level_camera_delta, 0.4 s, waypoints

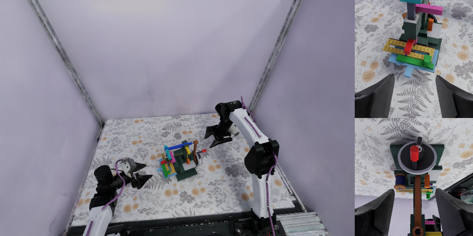R 165 705 500, -25 97 -7, 34 2 -94, 59. L -159 700 334, 80 14 58, 59 -1 -81, 59. Camera 879, -1 72 70, 100 2 0

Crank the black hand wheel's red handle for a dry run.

done
